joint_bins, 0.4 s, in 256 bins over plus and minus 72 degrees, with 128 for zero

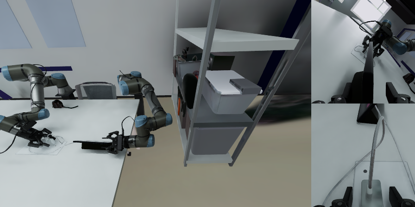R joints -68 -149 -69 -30 134 -58, 759 -70 31, 1 77 -64, 100 -1 0, 56. L joints -70 -166 -24 -151 25 121, 810 331 79, -6 -99 -11, -75 -3 66, 51. Camera 1321 682 716, -83 -2 -56, -1 100 -3

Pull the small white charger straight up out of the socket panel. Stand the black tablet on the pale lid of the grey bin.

128 128 127 129 127 129 44 128 128 128 128 128 128 34
